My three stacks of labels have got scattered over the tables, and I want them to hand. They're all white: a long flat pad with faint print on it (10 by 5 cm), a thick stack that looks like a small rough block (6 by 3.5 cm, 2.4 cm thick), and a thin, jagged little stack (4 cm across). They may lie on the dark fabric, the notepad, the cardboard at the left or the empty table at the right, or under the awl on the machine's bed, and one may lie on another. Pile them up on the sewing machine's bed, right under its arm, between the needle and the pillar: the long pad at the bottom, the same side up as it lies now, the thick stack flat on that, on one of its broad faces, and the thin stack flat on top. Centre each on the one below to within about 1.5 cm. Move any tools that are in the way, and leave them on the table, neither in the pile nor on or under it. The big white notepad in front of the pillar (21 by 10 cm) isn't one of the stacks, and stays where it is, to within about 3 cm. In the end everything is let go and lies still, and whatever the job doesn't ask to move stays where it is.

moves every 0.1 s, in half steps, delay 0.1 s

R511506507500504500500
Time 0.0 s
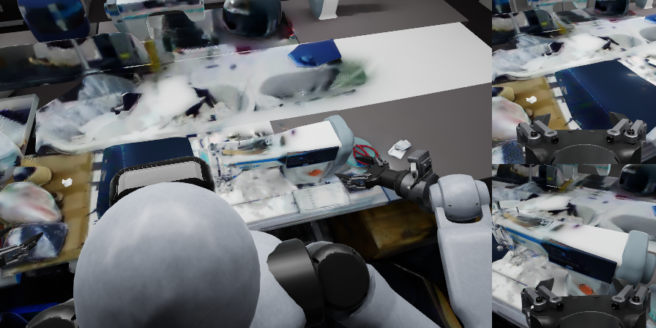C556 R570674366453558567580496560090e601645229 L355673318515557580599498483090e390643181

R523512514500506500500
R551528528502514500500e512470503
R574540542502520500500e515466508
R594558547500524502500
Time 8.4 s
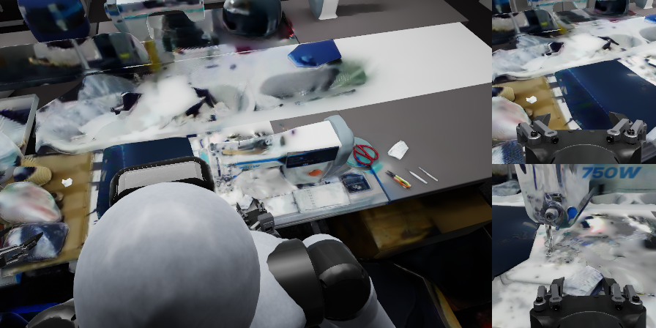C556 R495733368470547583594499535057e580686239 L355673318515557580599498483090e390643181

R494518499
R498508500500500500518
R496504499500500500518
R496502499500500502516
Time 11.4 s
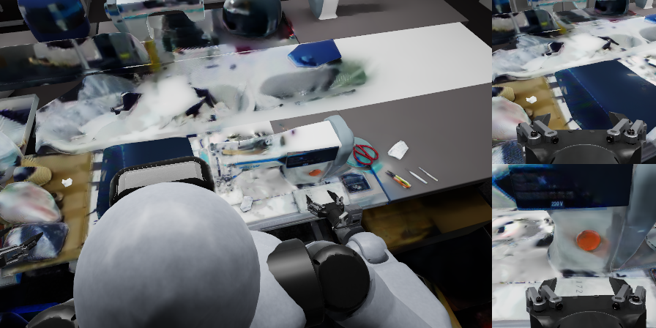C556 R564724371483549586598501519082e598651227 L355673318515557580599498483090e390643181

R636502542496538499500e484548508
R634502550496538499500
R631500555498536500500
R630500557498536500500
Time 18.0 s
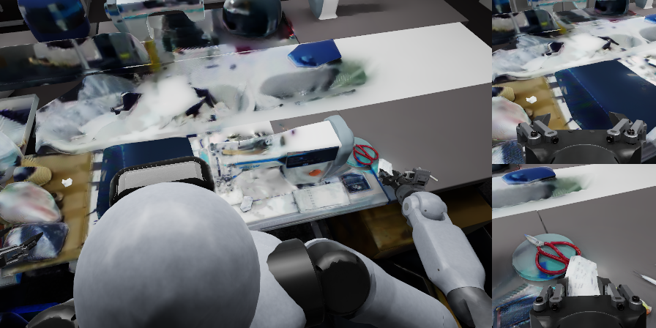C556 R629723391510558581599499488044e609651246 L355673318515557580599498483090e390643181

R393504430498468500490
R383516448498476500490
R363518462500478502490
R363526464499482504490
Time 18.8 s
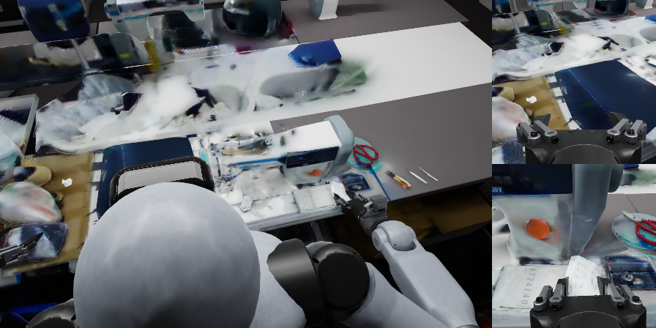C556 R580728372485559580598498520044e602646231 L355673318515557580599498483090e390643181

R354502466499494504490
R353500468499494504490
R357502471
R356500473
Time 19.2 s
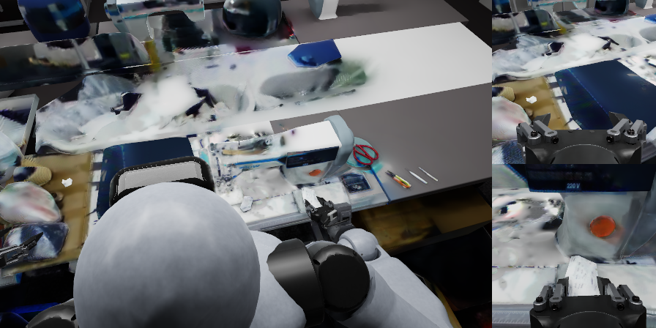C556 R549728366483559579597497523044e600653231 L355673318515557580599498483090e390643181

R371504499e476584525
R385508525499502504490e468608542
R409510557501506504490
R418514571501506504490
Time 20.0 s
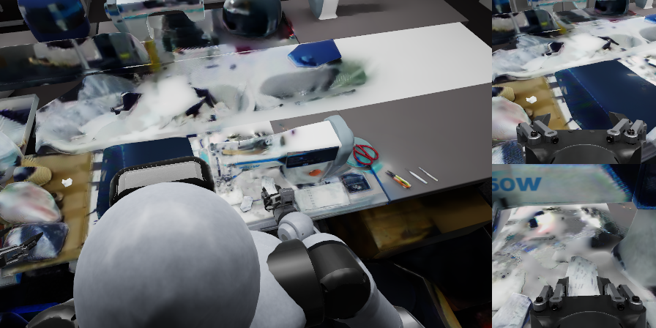C556 R518733386485558580598500518044e586688253 L355673318515557580599498483090e390643181

R489520555
R493522537
R494520517e512498538
R495518505e521488532
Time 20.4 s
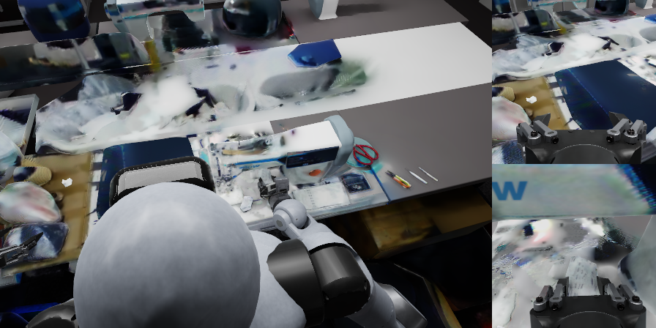C556 R516735394485558580598499519043e586691264 L355673318515557580599498483090e390643181

R498512500499500498527
R499508496498500500527
R497506495498500501524
R499506496498500500509
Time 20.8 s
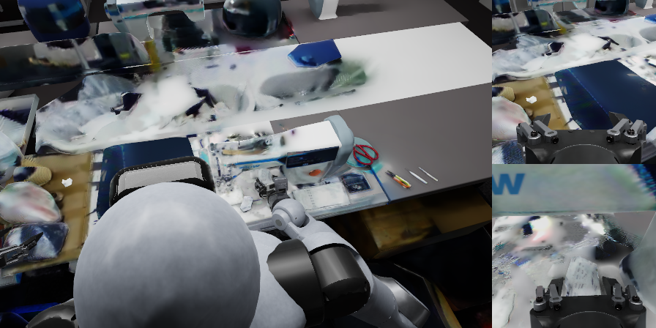C556 R516736395486558580598499518065e588690267 L355673318515557580599498483090e390643181

R499504498
R499504498
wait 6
R501496496
R502490492
R500480475
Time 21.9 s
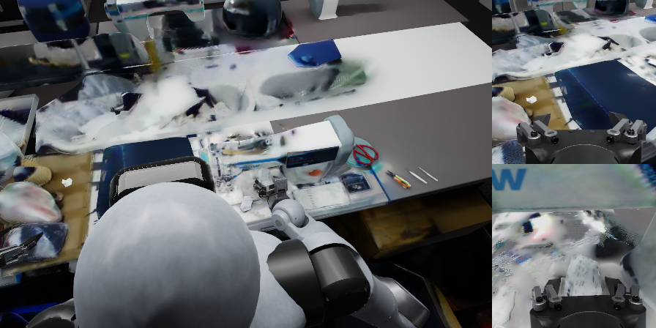C556 R516737394486559580598499518070e589690267 L355673318515557580599498483090e390643181

R496470464e536466496
R486466445503496503500e544458490
R475464432506494501500
R466472416504494501500
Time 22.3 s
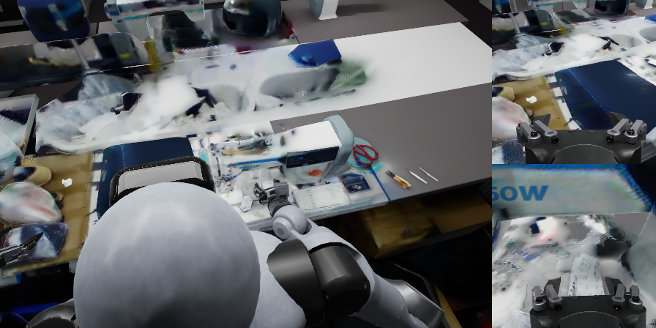C556 R515732386485557581598499519070e594684264 L355673318515557580599498483090e390643181

R459470412505492503500
R454474407507488504509e526456461
R451476402509488504509
R454484405507488504515
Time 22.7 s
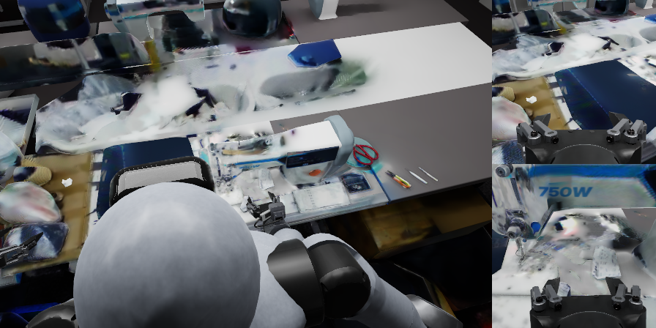C556 R507726368480552583597499525075e598677255 L355673318515557580599498483090e390643181

R457490412507488504510
R471492438506490501510
R481498459501494502505
R492496484e499492487
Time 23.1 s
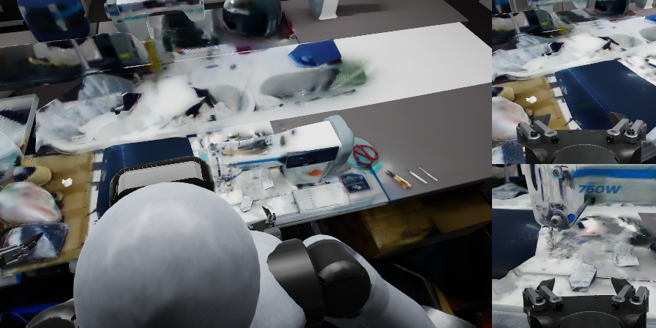C556 R500723353472547584595499532089e601670250 L355673318515557580599498483090e390643181

R497498493
hold
R501496502
R500496502
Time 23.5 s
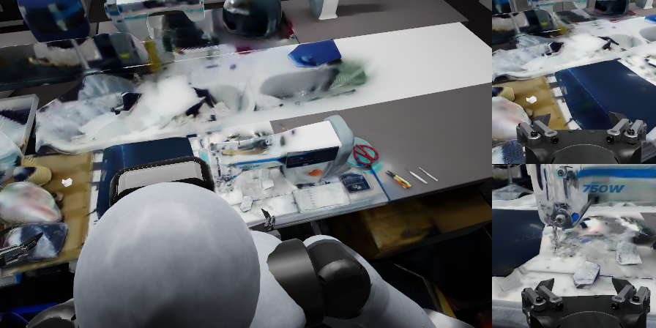C556 R499723352472547584595499532089e602669250 L355673318515557580599498483090e390643181

R500496502
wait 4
R499504512500490500500
R500508525500478500500
R508514547503466497495
R507520559503458497495
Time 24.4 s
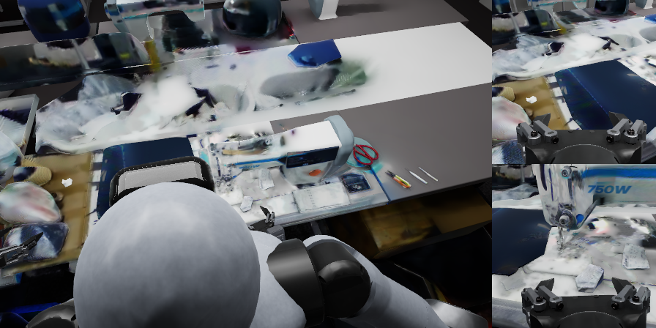C556 R498724355462547579590501543089e605666255 L355673318515557580599498483090e390643181

R507530559503470497495
R503542550503482497500
R492548533500492498500
R492546527e471552493
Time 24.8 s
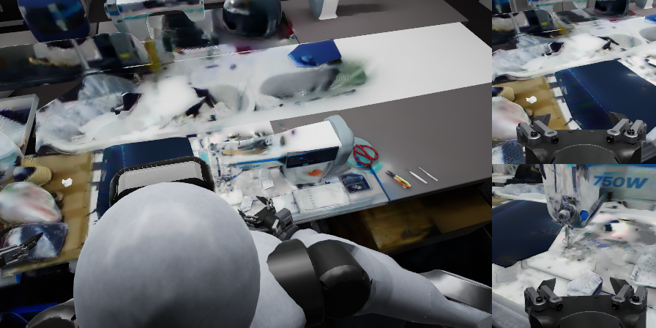C556 R497730364447546571580499560084e610662267 L355673318515557580599498483090e390643181

R491532514e476540490
R497522512
R499512506500500500460
R500506500498500500460
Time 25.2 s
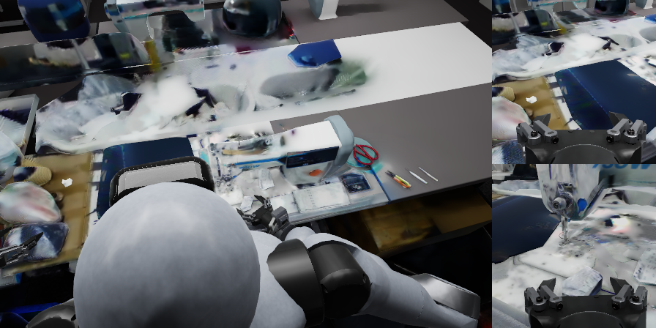C556 R495735368447546571580499560079e606669266 L355673318515557580599498483090e390643181

R500504498498500500460
R500502500500500500460
R500502500500500500460
R500502500500500500460
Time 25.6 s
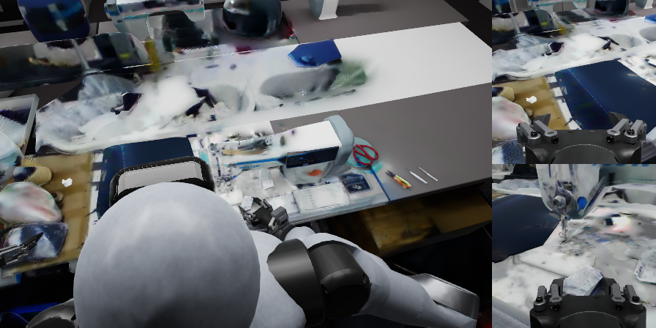C556 R495736368447547571580499560057e606669266 L355673318515557580599498483090e390643181

R503484495
R508466492
R506454491
R506454491
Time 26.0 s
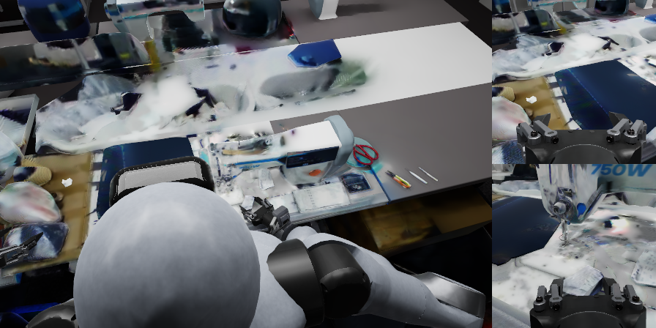C556 R496732367447547571580499560057e608666266 L355673318515557580599498483090e390643181

R504472493
R500488498
hold
hold
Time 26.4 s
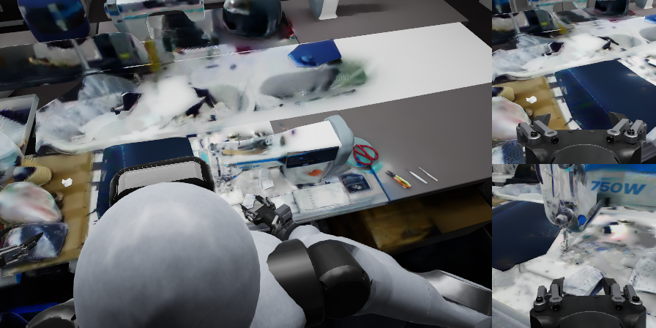C556 R497728365447547571580499560057e610663266 L355673318515557580599498483090e390643181

hold
R507496514500508500490
R516496528500514500490
R528492556501528502490
R543494580502540500490
R549504589500546500490
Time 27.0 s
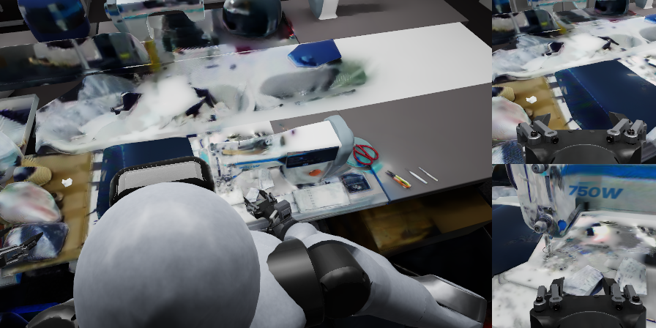C556 R503727376462547580590499544057e604672265 L355673318515557580599498483090e390643181

R550514592500546502490
R544522584500540502490
R541528577500536500490e414582507
R527526553500522500490e437554504
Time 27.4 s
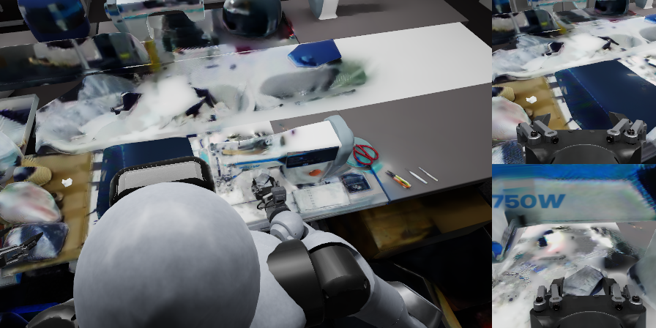C556 R512730392485547587598499518057e592686264 L355673318515557580599498483090e390643181

R517524533500512500490
R512516519
R506510510
R501506502500500500518
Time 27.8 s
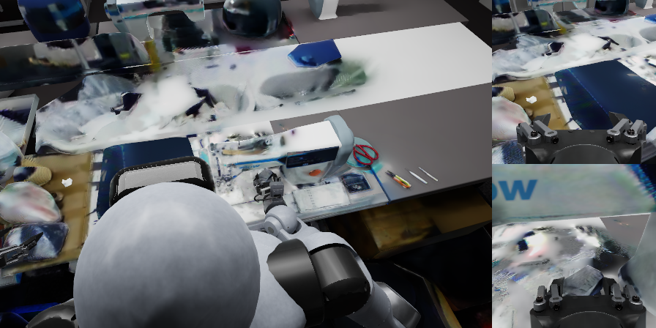C556 R516734398492547588600499510057e584693265 L355673318515557580599498483090e390643181

R500504502500500500518
R500502502500500500516
R500502500500500500506
hold
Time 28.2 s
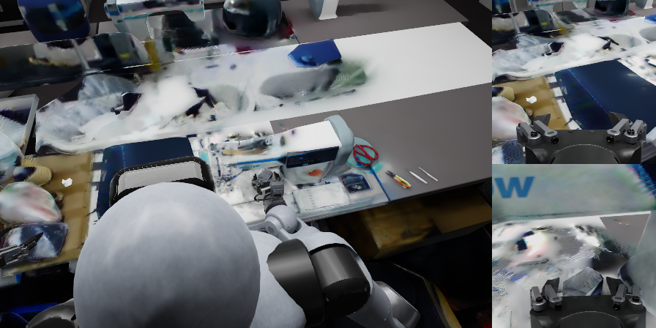C556 R516734399492547588600499509074e584693265 L355673318515557580599498483090e390644181

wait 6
R499498494 L498506510500494500500
R501496488 L495514519500488500500
R503486470 L496530542500474500500e495498503
R504480458 L492542562500462500500e486506509
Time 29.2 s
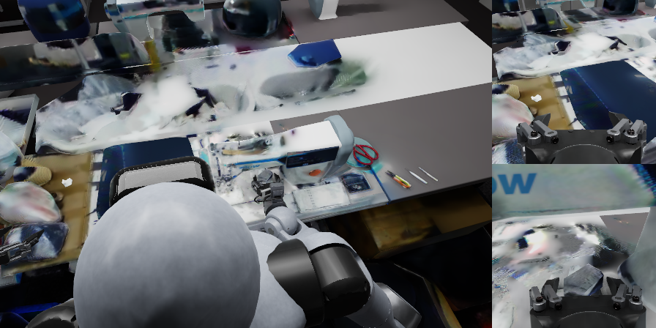C556 R516734396492547588600499509074e585692263 L353675322507557582600499492090e390646182

R506476440 L501560574498456500500
R509472428 L498562588500450500500
R520470425500496500500 L504564597502448499500
R531468427500494500500e549422440 L499570602500442500500e383540621
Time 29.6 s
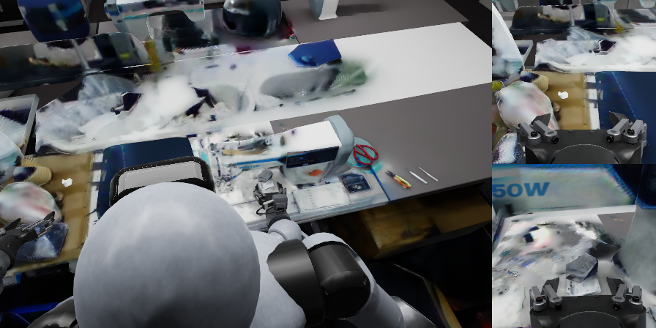C556 R518729382491547588599499510074e592681253 L347687337475557578595500531090e380653193

R562466445496488499500e572386449 L495574608500438500500e346508667
R586466458494482499500 L490586606498432500500e333492722
R612458477497478495500 L479600600494426501494e383552754
R623464484493476494500 L468602595491422502494e467626763
